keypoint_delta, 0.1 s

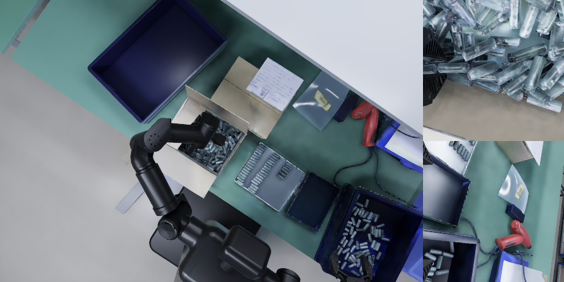R 574 1223 -396, 14 59 79, 98 0 -18, 108. L -110 1447 32, -39 86 -33, -28 -45 -85, 18. Camera 1513, 0 100 5, 100 0 0

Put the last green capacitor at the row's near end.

L497506498501502504498498496
